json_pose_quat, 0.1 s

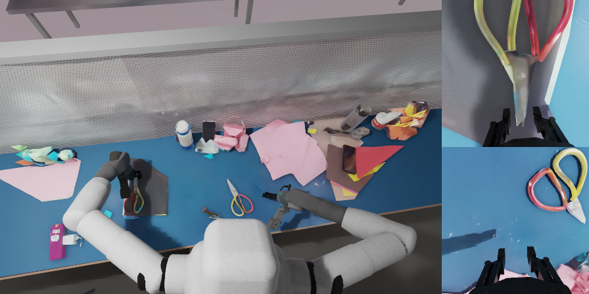R 312 -184 82, 23 25 -94, 22 93 30, 32. L 407 498 21, 0 0 -100, -14 99 0, 34. Camera 56 57 1256, 40 0 -92, 2 -100 1
{"right": {"position": [0.312, -0.184, 0.082], "rotation": [0.101, 0.125, 0.977, 0.141], "gripper": 0.032}, "left": {"position": [0.407, 0.498, 0.021], "rotation": [0.001, 0.073, -0.997, -0.001], "gripper": 0.034}}

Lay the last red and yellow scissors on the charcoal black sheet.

{"right": {"position": [0.306, -0.194, 0.084], "rotation": [0.107, 0.147, 0.972, 0.149]}, "left": {"position": [0.408, 0.497, 0.028], "rotation": [0.000, 0.073, -0.997, 0.000]}}
